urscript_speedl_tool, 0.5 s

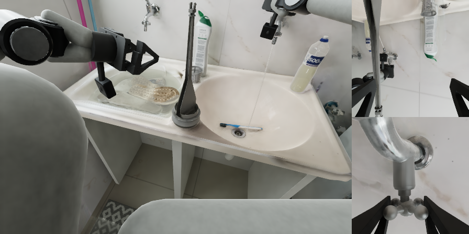R 372 156 691, 55 27 79, -81 -5 59, 40. L -85 197 419, 63 42 65, -72 1 69, 89. Base. Camera 457, -1 72 70, 100 1 0

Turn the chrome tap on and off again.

speedl(in_tool([0.000, -0.008, 0.000, 0.41, -0.01, 0.18]), a=5) # right
rq_move(155) # right
speedl(in_tool([0.000, 0.000, 0.000, 0.00, 0.00, 0.00]), a=5) # left
rq_move(3) # left
set_base([0.000, 0.000, 0.006])
